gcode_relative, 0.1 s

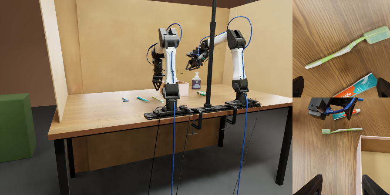R 344 -76 222, 2 80 -60, 100 -3 -2, 48. L 340 181 96, 12 -4 -99, -88 46 -12, 85. Camera -877 726 337, 91 -34 -23, -35 -94 0

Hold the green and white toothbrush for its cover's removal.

T1 G91 G1 X-0.3 Y-0.1 Z-0.3 A-0.1 B0.1 C-0.2 S48.2
T2 G91 G1 X2.1 Y-0.3 Z-1.7 A0.5 B1.2 C-1.8 S84.6
